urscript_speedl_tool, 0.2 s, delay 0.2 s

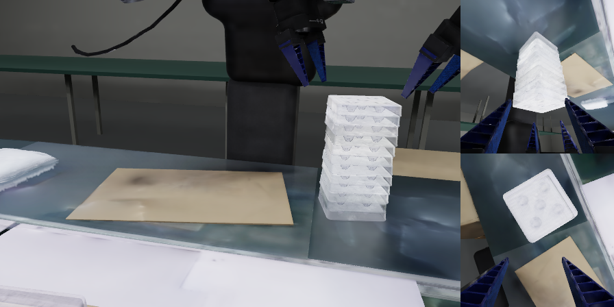R 157 84 710, 36 90 -26, -57 -1 -82, 81. L 291 84 577, -30 87 40, -79 0 -61, 81. Camera 318, 0 31 95, 100 -1 0

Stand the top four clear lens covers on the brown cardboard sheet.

speedl(in_tool([-0.017, -0.003, 0.100, 0.01, -0.02, 0.01]), a=5) # right
rq_move(69) # right
speedl(in_tool([0.013, -0.003, 0.109, 0.02, -0.02, 0.00]), a=5) # left
rq_move(68) # left
